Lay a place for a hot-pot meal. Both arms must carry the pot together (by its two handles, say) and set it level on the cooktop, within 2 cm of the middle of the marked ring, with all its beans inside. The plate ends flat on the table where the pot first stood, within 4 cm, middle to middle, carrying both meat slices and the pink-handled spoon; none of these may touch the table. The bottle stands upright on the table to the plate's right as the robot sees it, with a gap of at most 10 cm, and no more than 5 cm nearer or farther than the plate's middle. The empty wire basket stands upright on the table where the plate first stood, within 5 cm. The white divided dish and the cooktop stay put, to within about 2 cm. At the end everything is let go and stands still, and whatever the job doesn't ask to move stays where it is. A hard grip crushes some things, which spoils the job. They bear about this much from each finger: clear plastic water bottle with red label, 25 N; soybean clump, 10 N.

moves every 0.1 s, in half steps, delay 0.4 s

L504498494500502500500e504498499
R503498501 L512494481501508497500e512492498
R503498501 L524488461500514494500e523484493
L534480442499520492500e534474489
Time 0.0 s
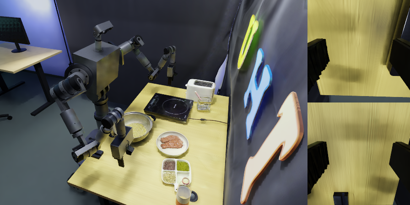C534 R460699411501600498465498406072e420681418 L537700624498600501468500405072e506682644

L539474428500526489500e545462488
L541472416502530489500e550454486
L539470409503532490500e555444482
L533470406503532490500e557436481
L527474407505530492500e558428483
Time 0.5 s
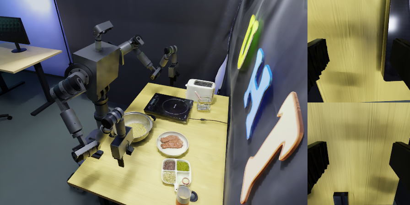C534 R460699411501600498465498406072e420681418 L544697613504600499455501410072e511677642

L526480416507524495500e554420484
L525486429509520497500e550416486
L527490445510514498500e543414488
L529494457506506500500e538412492
L536494470506498500500e531412497
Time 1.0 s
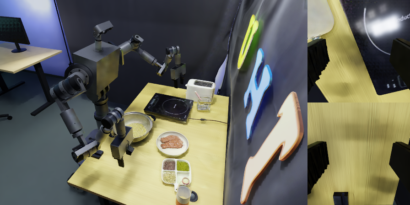C534 R460699411501600498465498406072e420681418 L552689587512599497431506428072e526661638

L542496487507490502500e525414497
L549496494503484501500e520420501
L556490502499480503500e515424505
L559488510498476501500e509430507
L562486511496474500500e505438509
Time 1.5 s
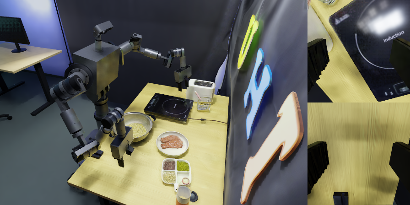C534 R460699411501600498465498406072e420681418 L560687572512599501425510435072e536638635

L559484514495476498500e503446509
L555484516492478496500e502458510
L544486516493480498500e499466509
L535490515496484500500e500476504
L521494511500492500500e500488500
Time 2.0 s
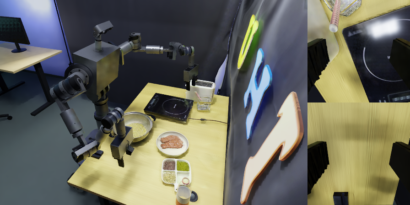C534 R460699411501600498465498406072e420681418 L573684571510600500436506423072e540620636

L509500507e500496500
L502504506
L502504506
L502504506
L502504506
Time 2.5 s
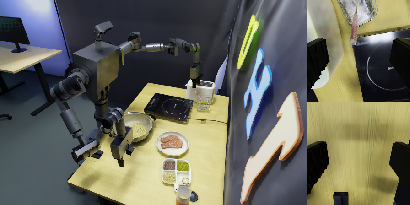C534 R460699411501600498465498406072e420681418 L583680574512599496448502415072e540612638

L502502506
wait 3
L503512501500502500460
L505524502500504500460
L505528502500504500483
L503528503501504502495
L504528505501504502500
L505528502500504500500
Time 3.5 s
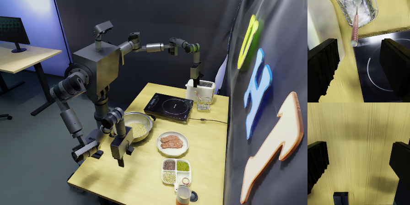C534 R460699411501600498465498406072e420681418 L584682574512599496448502415041e540612638

L505526502502504499500
L503524503503504501500
L503522503501504502500
L503518503
L503516501
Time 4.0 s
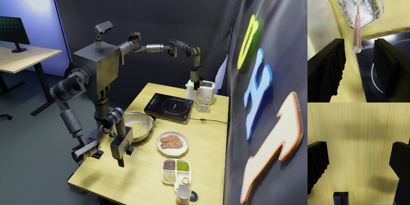C534 R460699411501600498465498406072e420681418 L586689575511599495445502417032e540615638

L502516499
L500514500500502500500
L500512500
L503512501
L501512502
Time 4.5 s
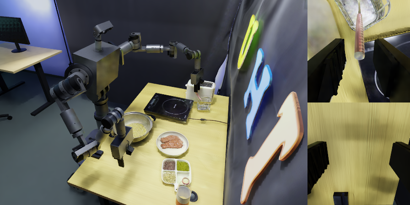C534 R460699411501600498465498406072e420681418 L587694575511599496443503418032e540617638

L500510500
L500508500
L500508500
L500508500
L500506500
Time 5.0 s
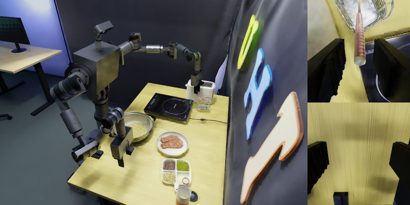C534 R460699411501600498465498406072e420681418 L587697575511599495442502418032e540619637

L503504501
L503506501
L500506500
L500504500
L500504500
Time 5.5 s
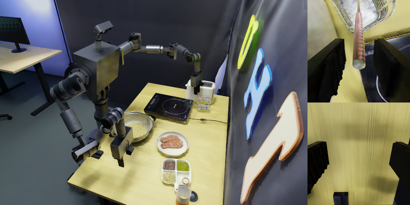C534 R460699411501600498465498406072e420681418 L587699575511599495442502418032e540620637

L500506500
L500504500
L501504502
L500506500
L500506500
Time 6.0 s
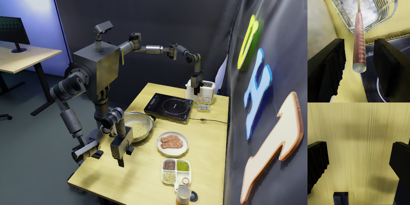C534 R460699411501600498465498406072e420681418 L587700575511599495442502418032e539620637

L500504500
hold
hold
hold
hold
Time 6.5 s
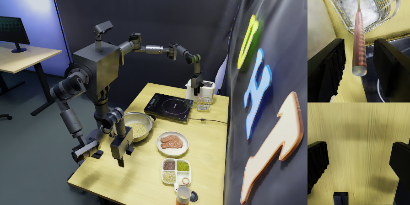C534 R460699411501600498465498406072e420681418 L587702575511599495442502418032e539621637

hold
L501500502500502500493
L500500500500502500493
L500500500500500500485
L500500500500500500485
L500500500500500500489
L500500500500500500491
L500500500500500500491
L500500500500500500495
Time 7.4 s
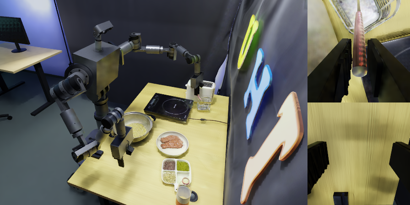C534 R460699411501600498465498406072e420681418 L587702575511599495441503419016e539621636

L500500500500500500495
L498488501500500500495
L499476503
L498472501
L498482501
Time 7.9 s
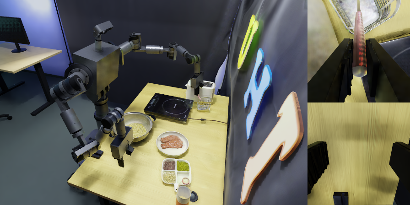C534 R460699411501600498465498406072e420681418 L587702575511599495441503419013e539621637

L498482501
L496476501
L498472501
L498472501
L498472501
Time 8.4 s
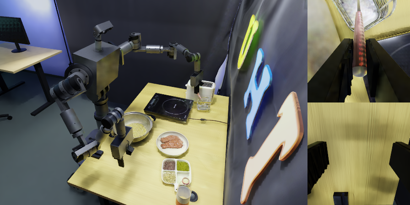C534 R460699411501600498465498406072e420681418 L587698576510599496441503419013e540619637

L496472501
L498478501
L498478501
L496474501
L498472501
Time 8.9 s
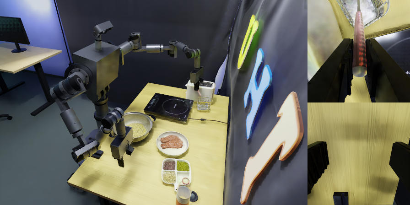C534 R460699411501600498465498406072e420681418 L586692576510599496441503419013e540616638

L498472501
L498472501
L498472501
L498480501
L497480499
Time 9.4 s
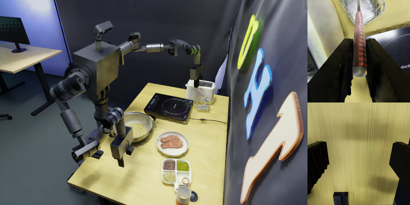C534 R460699411501600498465498406072e420681418 L585684577510599496441503419013e540613639

L496474501
L496470501
L498472501
L498472501
L496472501
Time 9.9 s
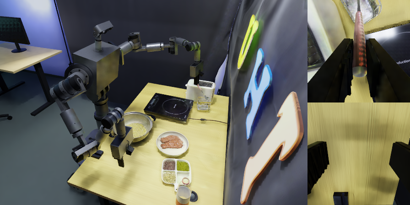C534 R460699411501600498465498406072e420681418 L584678577510599496441503419013e540610640

L498480501
L500490500
hold
hold
hold
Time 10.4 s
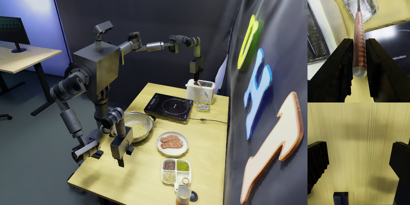C534 R460699411501600498465498406072e420681418 L583671578510599496441503419013e539607640

hold
L500506483497506499490e500504489
L495522436494522496490e500520466
L485544380488540492490e500542438
L466566329483556489490e495562417
L437582297479568489490e483582404
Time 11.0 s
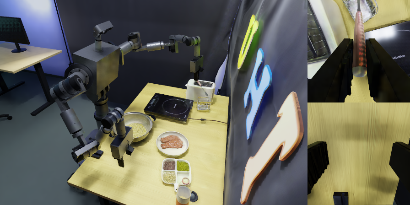C534 R460699411501600498465498406072e420681418 L583670578511599495441503419013e539608639

L405592284472572489490e470598402
L372596281469572492490e456606405
L353590299467566493490e441608411
L347578331468554495490e436602430
L354564366473544497490e434586443
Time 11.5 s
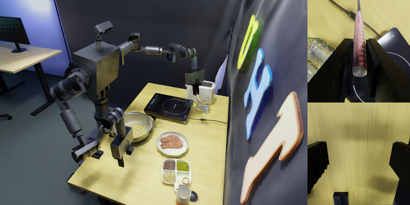C534 R460699411501600498465498406072e420681418 L574684535514595473410501457013e536622621

L388546405478532498490e446566463
L428526446485518501490e464538479
L470510483496506501490e487514494
L495504498
hold
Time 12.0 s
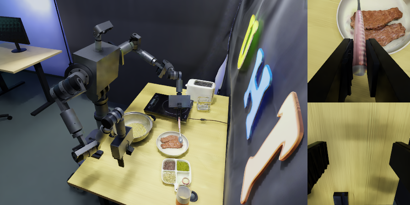C534 R460699411501600498465498406072e420681418 L538703489498582443400503509013e523646601

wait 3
L498510501
L498520501
L499524503
L496520501
L498518501
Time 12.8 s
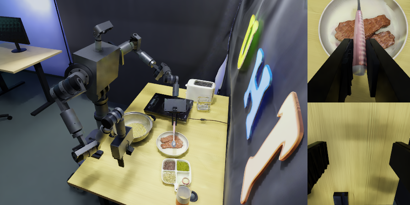C534 R460699411501600498465498406072e420681418 L532706485495580440401504513013e519651599

L498516501
L498516501
L498514501
L498514501
L498512501
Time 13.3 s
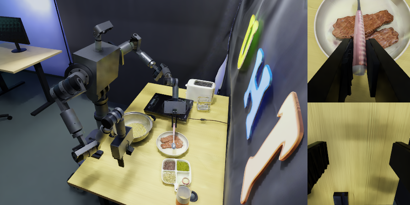C534 R460699411501600498465498406072e420681418 L532711485495580440401504513013e517653599

L498510501
L498508501
L500508500
L500508500
L498508501
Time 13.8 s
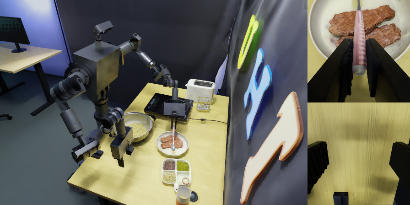C534 R460699411501600498465498406072e420681418 L532714485495580440401504513013e516654599

L498506501
L500506500
L500506500
L498504501
L500504500
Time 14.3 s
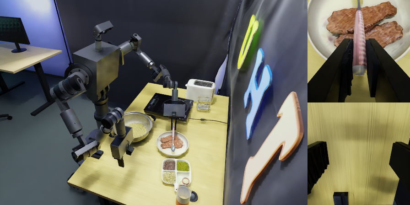C534 R460699411501600498465498406072e420681418 L532716485495580440401504513013e516655599

L500506500
L498506501
L498504501
L500504500
L500504500
